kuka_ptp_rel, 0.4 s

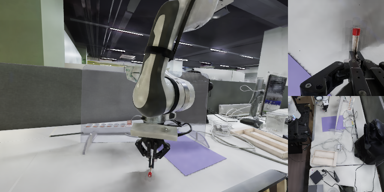R joints 21 25 -3 -146 7 171 45, 416 123 27, -1 -1 -100, 56 83 -2, 7. Camera 53 327 330, 91 -40 -12, -39 -92 5

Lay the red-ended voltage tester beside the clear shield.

PTP_REL {A1 -0.25, A2 1.28, A3 0.28, A4 0.26, A5 -0.02, A6 1.14, A7 0.03}
GRIP(29.6)
